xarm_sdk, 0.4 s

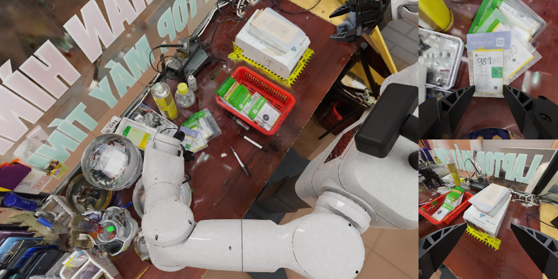R 258 -514 212, 70 41 -59, 51 -86 0, 89. L 440 175 15, 8 -23 -97, -94 -33 0, 61. Camera 189 290 1052, 18 -21 -96, -78 -62 -1
right.set_servo_cartesian([258.4, -513.8, 211.8, 179.7, -53.8, 30.8])
right.set_gripper_position(844)
left.set_servo_cartesian([440.4, 175.1, 15.0, 179.9, -13.8, -70.7])
left.set_gripper_position(580)

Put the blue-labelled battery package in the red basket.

left.set_servo_cartesian([441.8, 173.5, 16.1, 180.1, -14.2, -70.8])
left.set_gripper_position(419)
